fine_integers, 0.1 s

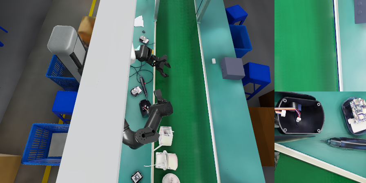R 332 -121 155, -20 32 -93, 91 40 -6, 38. L 481 223 138, 80 -14 -58, -17 -99 1, 92. Camera 214 -514 1368, -3 39 -92, 100 7 0
33227,-12052,15546,-15312,-23214,-2299,3803,48050,22305,13799,27153,-2207,13926,9240

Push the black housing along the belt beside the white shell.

32650,-11646,15422,-15138,-23321,-2262,3798,48051,22305,13799,27153,-2207,13926,9240
